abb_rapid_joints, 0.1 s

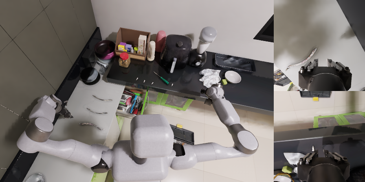R joints 106 14 -146 91 -50 41 -31, 528 -584 168, 52 -20 -83, 36 93 0, 17. L joints 74 49 1 -95 105 -5 -52, 357 511 142, 11 -14 -98, 78 62 0, 27. Camera -115 33 1268, 52 -4 -85, -4 -100 2
T_ROB_R: MoveAbsJ [106.4,14.3,-145.6,91.1,-50.5,41.3,-31.0], vmax, fine, tool0;
T_ROB_R: g_MoveTo 17.4;
T_ROB_L: MoveAbsJ [73.5,48.8,0.7,-95.3,105.1,-4.9,-52.4], vmax, fine, tool0;
T_ROB_L: g_MoveTo 27.4;

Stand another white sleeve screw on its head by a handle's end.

T_ROB_R: MoveAbsJ [107.4,15.9,-148.4,86.3,-53.2,43.2,-24.2], vmax, fine, tool0;
T_ROB_L: g_MoveTo 28.5;
